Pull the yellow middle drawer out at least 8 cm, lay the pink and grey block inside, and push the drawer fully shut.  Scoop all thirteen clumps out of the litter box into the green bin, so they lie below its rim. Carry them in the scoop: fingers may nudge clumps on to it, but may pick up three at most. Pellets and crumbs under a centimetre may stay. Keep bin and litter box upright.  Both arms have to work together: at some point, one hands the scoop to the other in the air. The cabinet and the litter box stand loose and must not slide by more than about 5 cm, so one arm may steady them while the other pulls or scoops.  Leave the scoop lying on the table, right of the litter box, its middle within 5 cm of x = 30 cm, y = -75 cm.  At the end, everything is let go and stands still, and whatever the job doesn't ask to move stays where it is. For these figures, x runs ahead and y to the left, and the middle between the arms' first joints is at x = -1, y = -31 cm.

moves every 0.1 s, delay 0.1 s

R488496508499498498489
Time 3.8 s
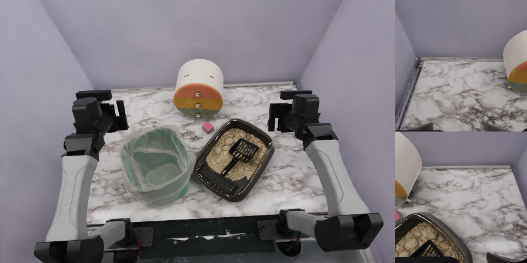C558 R580674364495564576600502505074 L425660362493550586600501507074

R476492516498497496489
R466489523496495495500
R477498515495498496506
R482504512492500495500
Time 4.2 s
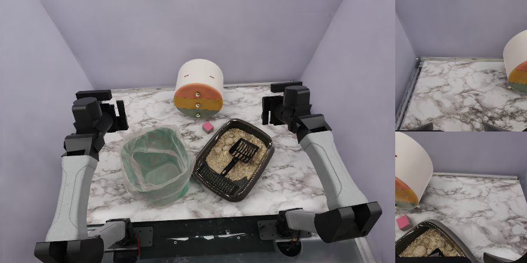C558 R570668370491562578599499512064 L425660362493550586600501507074

R481506510491500494500
R474501517491499493500
R478504511492499495500
R480506509491499494500
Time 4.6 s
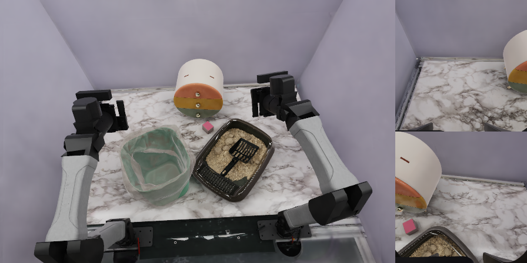C558 R561665376491564576599495516063 L425660362493550586600501507074

R480507509490499493500
R475505515491499492500
R467511515491496491500
R467518512490495491500
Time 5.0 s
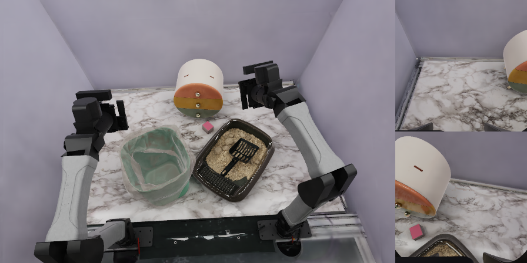C558 R552662382491566574598491520063 L425660362493550586600501507074

R477520506490496491500
R478527504490495491500
R477531503490493490500
R482529502492494491500
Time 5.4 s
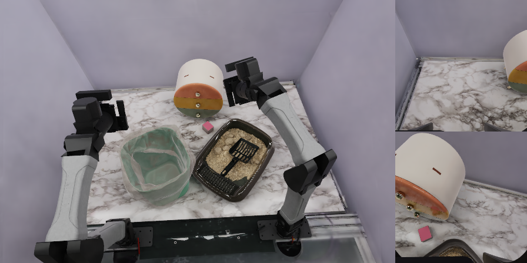C558 R541664386489570571596487527063 L425660362493550586600501507074

R481536501493492491500
R482542498493491492500
R483542499494491492500
R481548498495490493500
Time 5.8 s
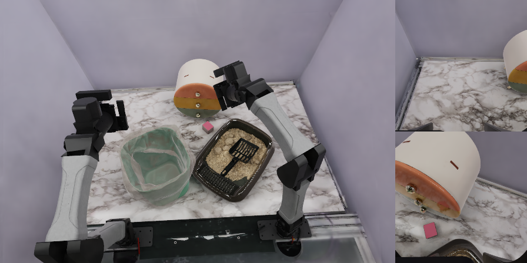C558 R534671387488573567592483535063 L425660362493550586600501507074

R480552498496489494500
R479555497496489495500
R478551496497488496500
R476545498499487497500
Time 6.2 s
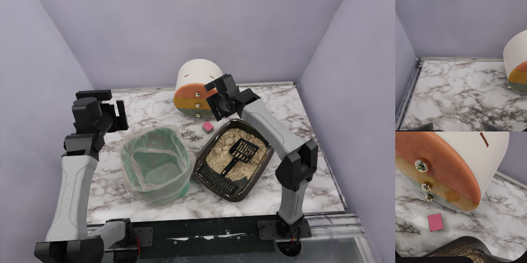C558 R529686385487578562587480544063 L425660362493550586600501507074

R475546498499487498500
R482535499499490498500
R483539500498490498500
R484542501498491498500
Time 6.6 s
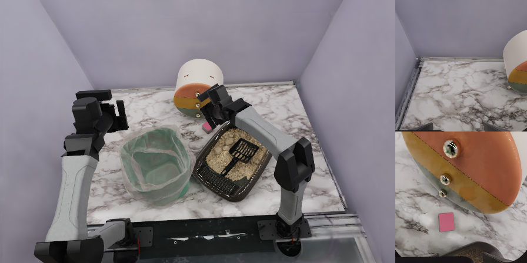C558 R523695384482577560582478553063 L425660362493550586600501507074

R484548499497491497500
R486547496496492496500
R489541499496493497500
R492534502497495498500
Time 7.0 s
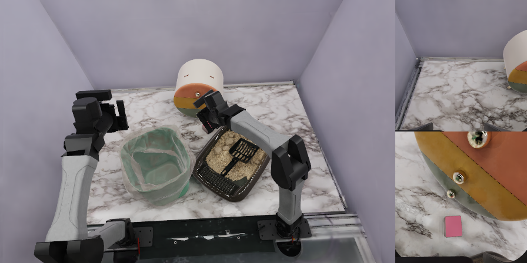C558 R519704384479578559578477558063 L425660362493550586600501507074

R494530504497497498500
R496529503497497498500
R498529501496498497500
R499527500496498497500
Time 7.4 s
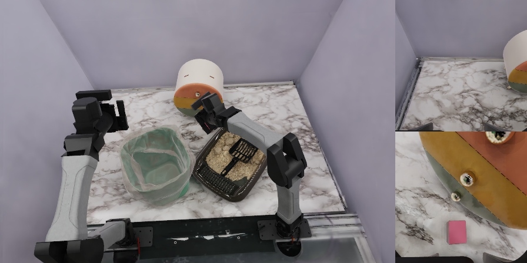C558 R517708386477577559577477560063 L425660362493550586600501507074

R499526500496498497500
R499525501497498498500
R499523500497498498500
R499520499497498498500
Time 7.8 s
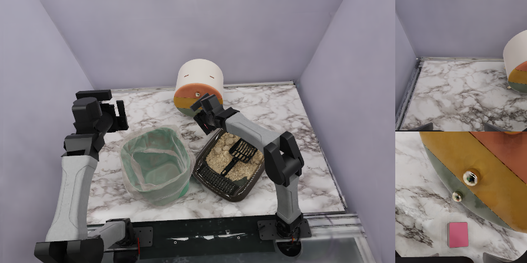C558 R516711387477577559577477560063 L425660362493550586600501507074

R500519497496498498500
R501520496496498498500
R501519496496498497500
R501519496496499497500
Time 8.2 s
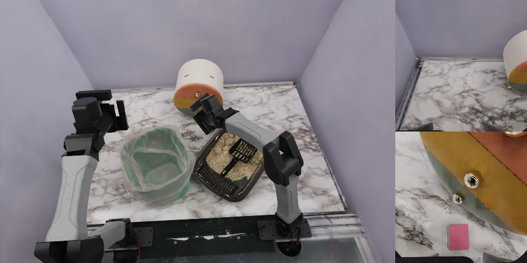C558 R515711388476577559576477560063 L425660362493550586600501507074

R502518496496499497500
R502513496497499498500
R502506496
R501502497
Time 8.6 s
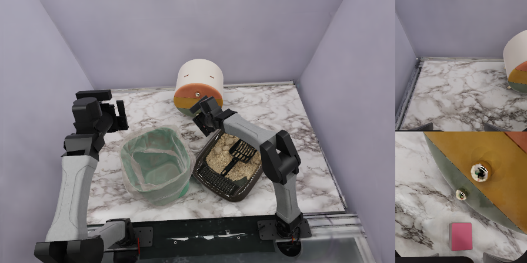C558 R515715387478579557575477562063 L425660362493550586600501507074

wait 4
R501498500
R501498500
R500498500
R500498500
R500497500
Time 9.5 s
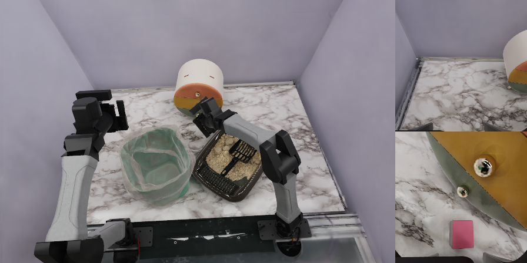C558 R516716387478580556575477562063 L425660362493550586600501507074

R500497500
R497507509502499502500
R495516517504497504500
R492522521503497503500
R493529522502498502500
R494529520
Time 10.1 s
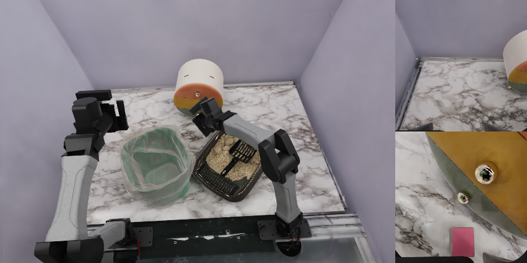C558 R514719390475578557574477563063 L425660362493550586600501507074

R493522519
R493508517503500502500
R493498517504501503500
R494496515504501502500
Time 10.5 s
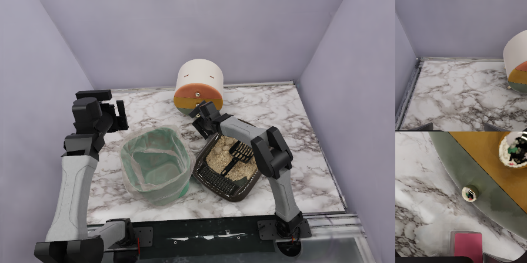C558 R514727392475579556573478565063 L425660362493550586600501507074

R496498512502501502500
R498500510502501501461
R498501509501501501461
R499501507501501501474
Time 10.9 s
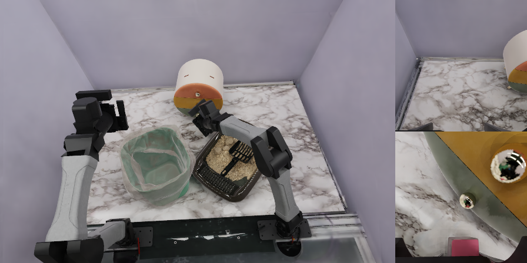C558 R512726393474578557573478564044 L425660362493550586600501507074

R500503504500501500486
R502507500499501499488
R503507498498500499488
R503507498498500499488
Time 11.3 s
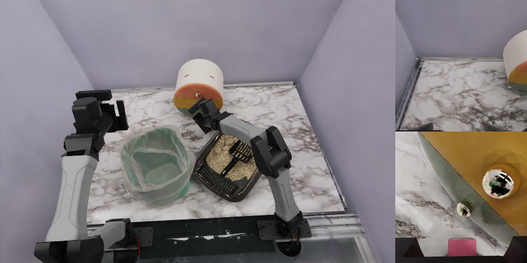C558 R511725395472576559574478564036 L425660362493550586600501507074

R503507498
R503506498
R503506497
R503506497
R502496494
R501486490
R501472484
R500457479
R500441474
R500425473
R495427482505501503490
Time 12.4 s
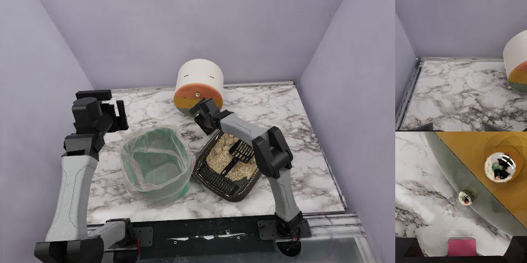C558 R514723391476581553573479565036 L425660362493550586600501507074

R504420488508501505490
R517419491507502506490
R534418491505503506490
R528430494506503506490
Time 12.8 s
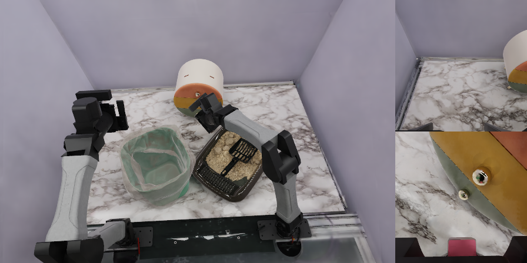C558 R517710386476582553573480565036 L425660362493550586600501507074

R534428495506502506490
R536429493506501506490
R541427490505501506490
R531437490505500505490
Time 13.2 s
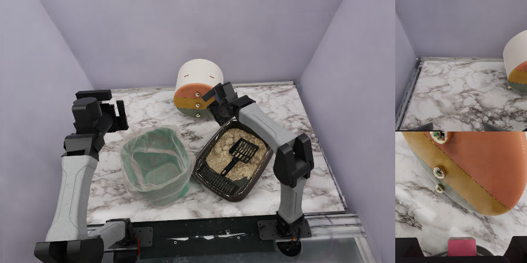C558 R529698387477581554578482560036 L425660362493550586600501507074

R530443492506501505490
R527450491506501505490
R525456490505501505490
R531458493505504505490
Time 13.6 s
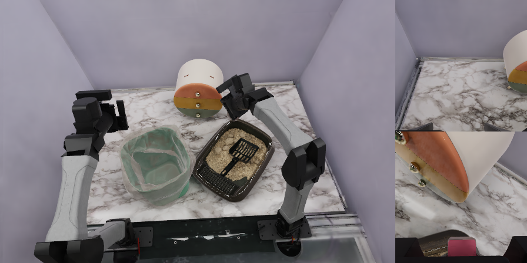C558 R542690387479582554582484556035 L425660362493550586600501507074

R537459496507507505490
R533460497508506505490
R533466498508508505490
R532474498508509505490
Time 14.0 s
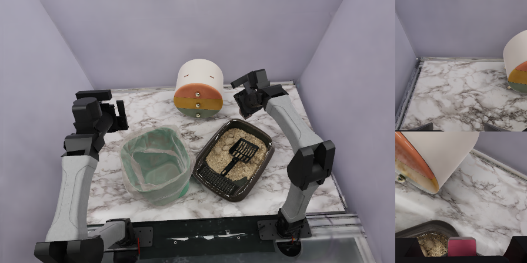C558 R555687389483582554587487547035 L425660362493550586600501507074

R531481498506509504490
R532488501506511504490
R531490505508513504490
R531493507508514504490
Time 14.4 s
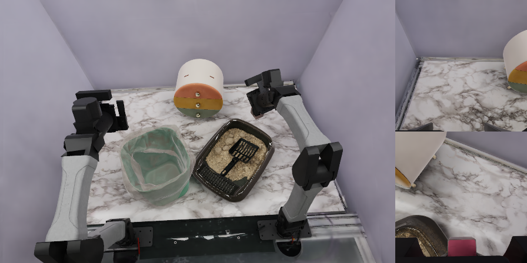C558 R568690389488583555592489537035 L425660362493550586600501507074

R520488505509510504490
R521486509510511503490
R524489511510512503490
R531493512509515502490
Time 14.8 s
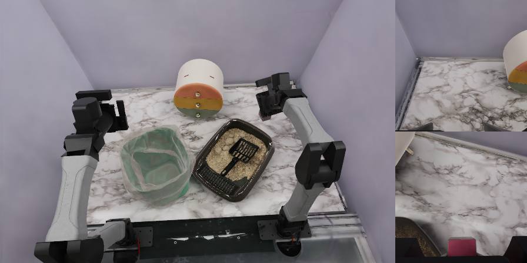C558 R577695390493583555596491525035 L425660362493550586600501507074

R525491510508512501490
R524499510507512500490
R522507510507511499490
R523513510506511499490
